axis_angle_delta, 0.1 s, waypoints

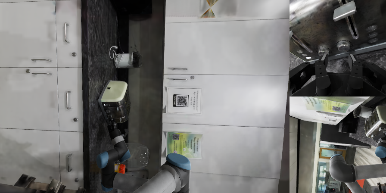R 630 -171 62, 81 19 -55, -8 -90 -44, 44. Camera 194 561 394, 67 -73 -9, 8 -5 100

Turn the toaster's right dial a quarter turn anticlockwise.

position: 0.0 -0.9 -0.4; rotation: 1.00 -0.06 0.00 12.8; gripper: 4.4
